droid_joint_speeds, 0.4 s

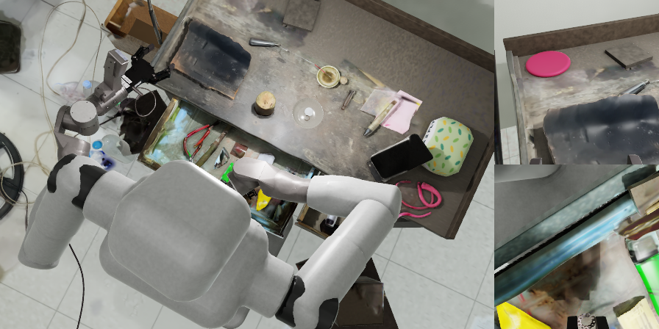R joints 62 17 -120 -105 -16 40 57, 185 -19 -53, 0 0 -100, 54 84 0, 14. L joints 44 14 -28 -123 -18 10 -31, 363 338 163, 92 -25 -29, -27 -96 -2, 70. Camera 67 -79 1259, 14 7 -99, 47 -88 0

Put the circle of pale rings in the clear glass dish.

[0.26, 0.13, 0.13, -0.18, 0.10, -0.08, 0.18, 0.92, 0.00, 0.00, 0.00, 0.00, 0.00, 0.00, 0.00, 0.00]
